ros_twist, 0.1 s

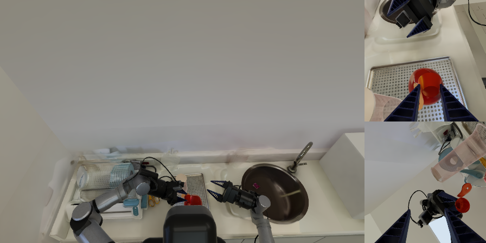R 393 -154 163, 41 90 16, -53 38 -76, 54. L 339 -13 154, -2 -80 -60, -100 6 -4, 32. Camera -86 -21 1191, 69 1 -72, -2 -100 -3

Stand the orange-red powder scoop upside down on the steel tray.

right_twist: {linear: {x: 0.021, y: -0.042, z: -0.009}, angular: {x: -0.01, y: 0.15, z: -0.12}}
right_gripper: {position: 0.055}
left_twist: {linear: {x: -0.021, y: 0.024, z: -0.052}, angular: {x: 0.33, y: -0.11, z: -0.23}}
left_gripper: {position: 0.000}
